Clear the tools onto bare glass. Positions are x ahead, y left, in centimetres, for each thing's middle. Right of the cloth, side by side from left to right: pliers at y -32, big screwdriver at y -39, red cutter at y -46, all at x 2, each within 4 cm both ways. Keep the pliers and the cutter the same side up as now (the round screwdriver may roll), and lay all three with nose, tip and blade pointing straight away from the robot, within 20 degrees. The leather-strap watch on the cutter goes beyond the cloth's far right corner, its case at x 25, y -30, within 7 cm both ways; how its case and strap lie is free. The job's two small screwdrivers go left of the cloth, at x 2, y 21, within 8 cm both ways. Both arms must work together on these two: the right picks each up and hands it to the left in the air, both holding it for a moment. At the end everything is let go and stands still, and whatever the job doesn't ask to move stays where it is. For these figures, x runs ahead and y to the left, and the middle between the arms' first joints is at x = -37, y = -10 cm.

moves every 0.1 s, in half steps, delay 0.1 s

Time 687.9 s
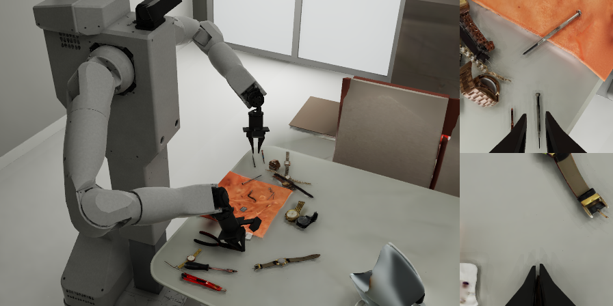C534 R506823576540590486468500405004e404735521 L522808697501594467400500497019e467733806

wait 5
R498498500500500500510
R498496500500500500510
R500486500500500500518
R500474498500500500513
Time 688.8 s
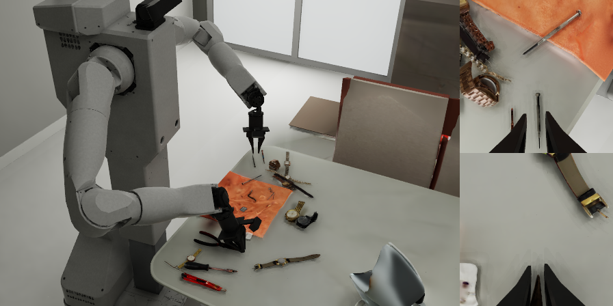C534 R505823576540590486468500405016e404735520 L522808697501594467400500497019e467733806

R500444498500492500520
R505418495500484498514
R510412490499482496516
R510424490498482498509
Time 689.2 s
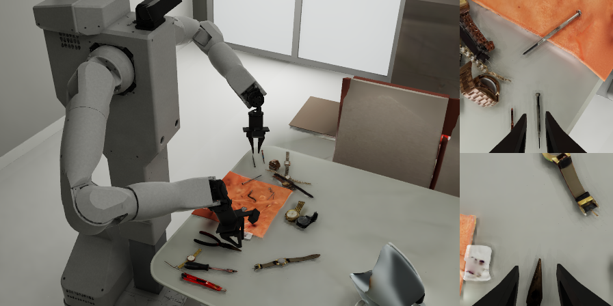C534 R504814577540591489476500403040e402731518 L522808697501594467400500497019e467733806

R503452495498486500508
R502468500500490500500
R502484498
R502490498
